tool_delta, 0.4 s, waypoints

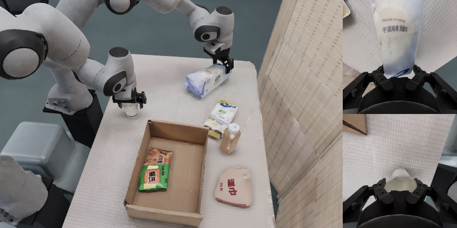R -184 832 767, 0 99 11, -100 0 3, 85. L 262 803 1017, 13 99 9, -59 0 81, 85. Camera 884, 0 76 66, 100 0 0

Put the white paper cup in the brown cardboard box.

R500500500500500500481 L498500501500500501465
